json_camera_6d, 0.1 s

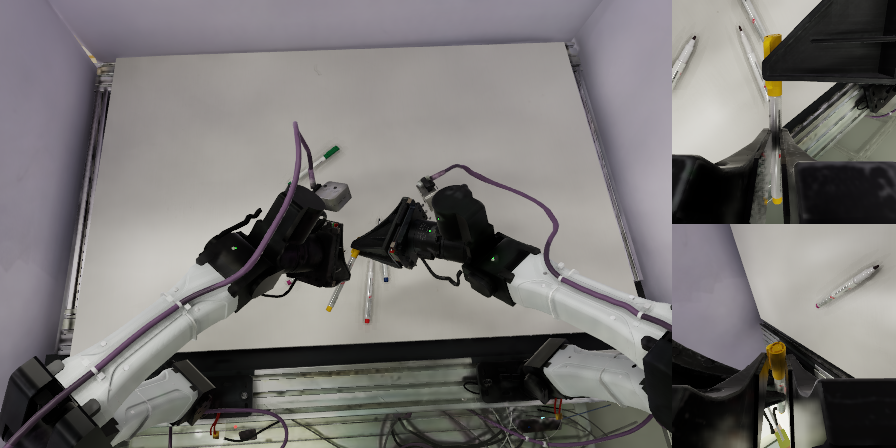R 45 36 779, -79 -15 59, 45 51 73, 13. L 11 79 756, 61 2 79, 78 17 -60, 9. Camera 884, 1 -36 -93
{"right": {"position": [0.045, 0.036, 0.779], "rotation": [0.415, -0.846, 0.336, 0.447, 0.511, 0.734], "gripper": 0.013}, "left": {"position": [0.011, 0.079, 0.756], "rotation": [0.145, -0.985, -0.089, 0.780, 0.169, -0.602], "gripper": 0.009}}

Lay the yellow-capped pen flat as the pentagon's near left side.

{"right": {"position": [0.048, 0.029, 0.784], "rotation": [0.441, -0.836, 0.326, 0.456, 0.522, 0.721], "gripper": 0.000}, "left": {"position": [0.007, 0.083, 0.757], "rotation": [0.172, -0.982, -0.077, 0.778, 0.183, -0.601], "gripper": 0.000}}
